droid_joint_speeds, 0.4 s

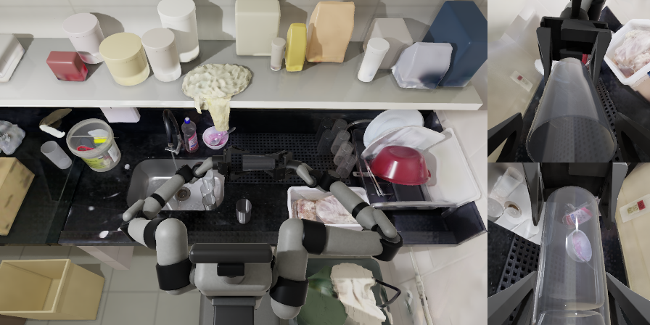R joints -27 79 -37 -120 7 -31 -21, 441 -116 230, 38 86 -33, 65 0 76, 59. L joints -29 38 -42 -93 13 -47 -40, 444 -35 229, 1 -100 1, -71 -1 -70, 81. Camera -172 -30 1235, 52 1 -85, 1 -100 0

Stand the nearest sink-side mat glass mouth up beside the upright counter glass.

[0.00, 0.00, 0.00, 0.00, 0.00, 0.00, 0.01, 0.80, -0.01, 0.00, -0.01, 0.00, 0.00, 0.00, 0.00, 0.76]
